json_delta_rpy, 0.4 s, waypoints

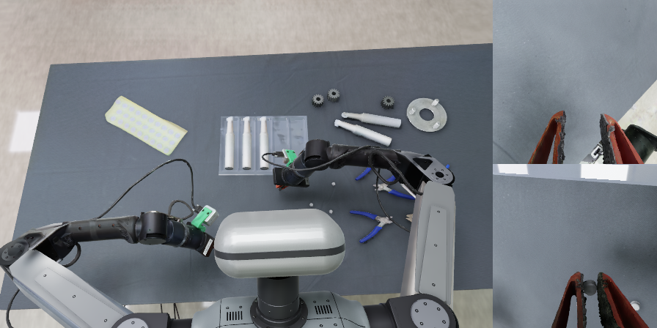R 408 -70 75, -1 34 -94, -2 -94 -34, 9. L 239 137 127, 0 -53 -85, -58 -69 43, 23. Camera 28 43 1165, 39 -1 -92, -7 -100 -2

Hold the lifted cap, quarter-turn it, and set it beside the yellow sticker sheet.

{"right": {"position": {"x": -0.2, "y": 21.2, "z": 62.9}, "rotation": {"roll": 30.5, "pitch": -1.3, "yaw": -1.6}, "grip": 0.00}, "left": {"position": {"x": 82.1, "y": -32.4, "z": 25.4}, "rotation": {"roll": -21.9, "pitch": -17.8, "yaw": -12.8}, "grip": 0.27}}
